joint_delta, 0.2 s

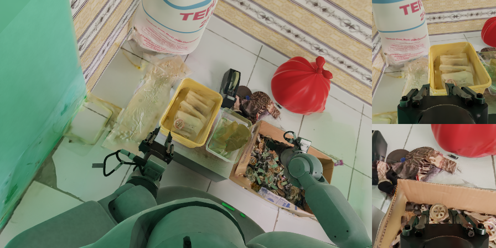R joints -28 69 -36 65 65 -28 28, 558 -66 64, 54 15 -83, 28 -96 1, 37. L joints 120 -53 -25 -126 -31 2 -32, 266 308 263, 81 13 -57, 11 -99 -6, 30. Camera -8 312 1034, 39 -6 -92, 50 -83 26

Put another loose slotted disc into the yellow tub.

R500496499505500499500463 L500500500500500500500501
